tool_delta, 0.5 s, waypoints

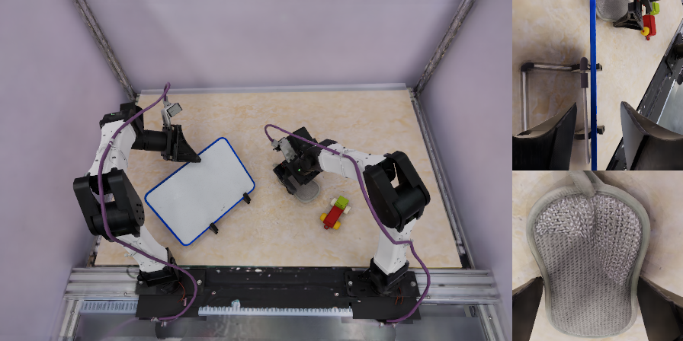R 104 936 491, -25 93 28, 76 1 65, 88. L -217 764 492, 85 48 20, 50 -66 -55, 43. Camera 956, -4 87 50, 100 4 0

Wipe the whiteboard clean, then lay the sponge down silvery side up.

R522501429499504501501 L507500462501499501501
